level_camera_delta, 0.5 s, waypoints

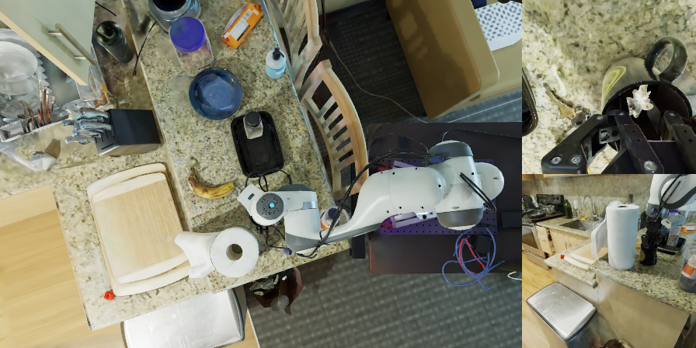R 10 1484 52, -5 100 -2, 4 -2 -100, 27. Camera 1557, 1 99 12, 100 -1 0

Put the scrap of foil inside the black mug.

R496504497498499502515
